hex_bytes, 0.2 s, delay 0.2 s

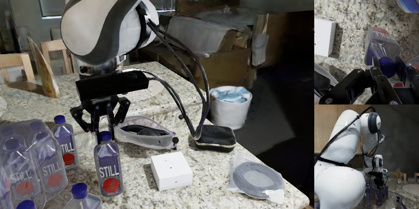R -126 346 491, 1 100 -3, -88 0 -47, 30. Camera 541, 0 47 88, 100 0 0

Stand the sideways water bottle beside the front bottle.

923814862800800800FF3
